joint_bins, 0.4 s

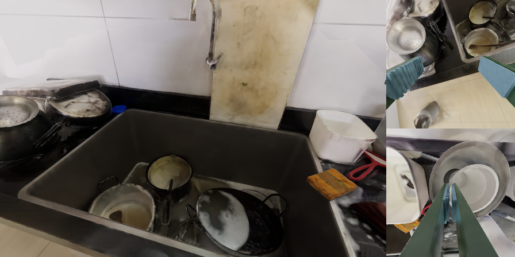R joints 40 47 -34 -52 110 99 17, 617 -628 503, 9 -8 -99, -25 -97 6, 4. L joints -23 34 -47 -125 -108 124 -33, 419 466 553, 55 0 -83, -52 -78 -34, 86. Torso joints 539. Base. Camera 136 -2 760, 83 -1 -56, 0 -100 1

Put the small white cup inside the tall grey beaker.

110 124 125 125 131 120 129 0 128 128 128 128 128 128 128 254 128 128 128 129
